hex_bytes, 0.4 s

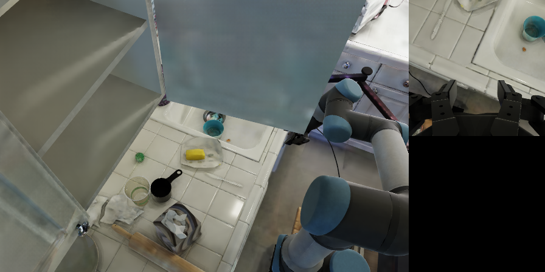R 298 1078 672, -44 90 2, 4 0 100, 48. Camera 1263, 0 85 53, 100 0 0

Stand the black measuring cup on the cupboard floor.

BDE74CAE07CD79686C6ED
